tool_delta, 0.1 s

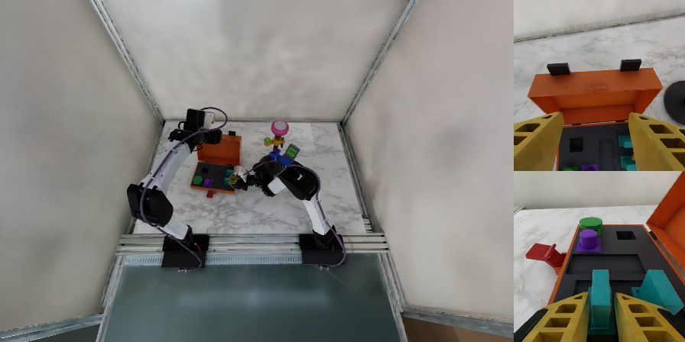R -115 923 474, -96 25 12, 12 -1 99, 22. L -190 712 602, 16 71 69, 98 -3 -20, 56. Camera 969, 2 87 50, 100 -2 0

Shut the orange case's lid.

R494500479498497502500 L505538551506478495497
